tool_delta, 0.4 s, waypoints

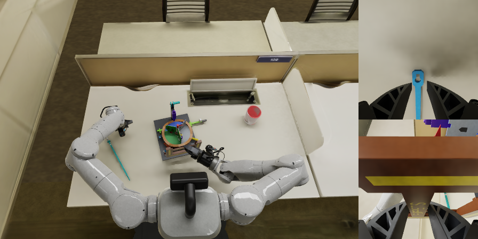R 43 1098 431, -86 -7 51, -2 100 9, 24. L -347 1239 624, -9 96 25, -95 0 -33, 32. Camera 1272, 1 87 48, 100 -1 0

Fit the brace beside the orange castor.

R500500500500500500476 L502499523500500501497
